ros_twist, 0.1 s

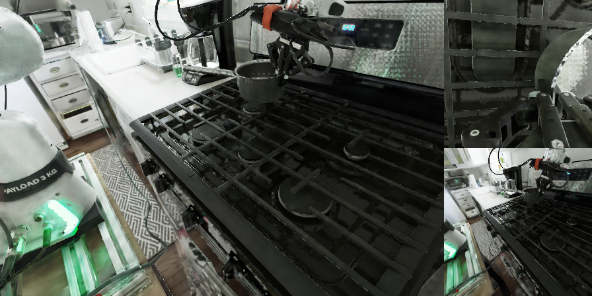R 591 -123 130, -7 25 -97, -5 97 25, 7. Camera 114 -512 377, 44 67 -60, 78 -62 -13

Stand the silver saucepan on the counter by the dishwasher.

twist: {linear: {x: -0.026, y: 0.087, z: 0.002}, angular: {x: 0.00, y: 0.03, z: 0.10}}
gripper: {position: 0.000}
